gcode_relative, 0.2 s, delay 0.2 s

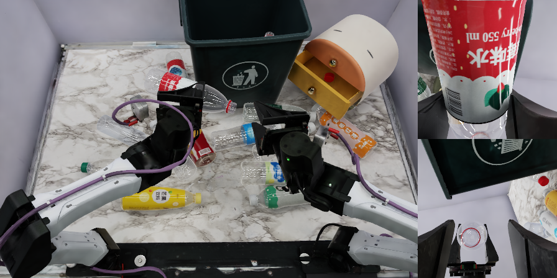R 277 -89 278, 97 13 -21, -21 -1 -98, 65. L 333 60 291, 98 -7 -16, 16 -7 98, 53. Camera -168 36 974, 48 0 -87, -1 -100 0

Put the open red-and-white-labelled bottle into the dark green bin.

T1 G91 G1 X0.5 Y0.3 Z1.3 A0.1 B-0.1 C-0.1 S65.3
T2 G91 G1 X0.0 Y0.0 Z0.0 A0.0 B0.0 C0.0 S38.1
